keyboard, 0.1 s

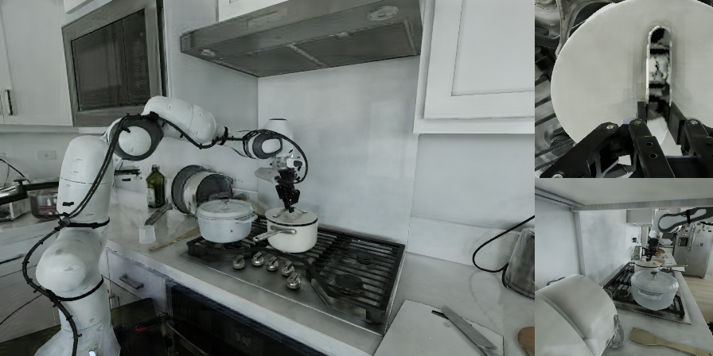R 87 285 972, 14 98 11, -48 -3 87, 22. Camera 477, 0 17 99, 100 0 0

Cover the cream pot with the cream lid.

> a1 s1 x22
